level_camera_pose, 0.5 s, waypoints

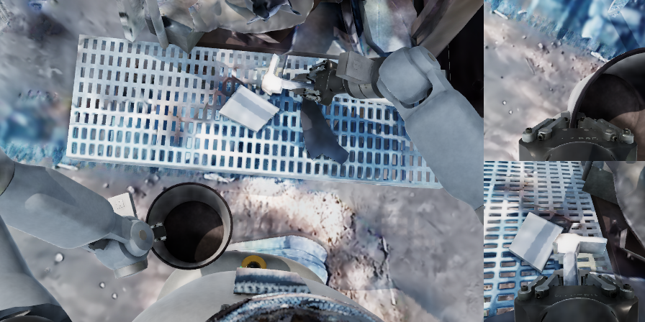R 114 975 405, -59 77 25, 19 -17 97, 21. L -212 1137 89, 0 99 12, 95 -4 30, 7. Camera 1706, 0 97 23, 100 0 0
R529744351441577525519483597021 L447784272500599512595496530007

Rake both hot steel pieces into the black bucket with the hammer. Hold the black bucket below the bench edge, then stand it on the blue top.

R525747354441577525518481597000 L458786284500599513592495539000
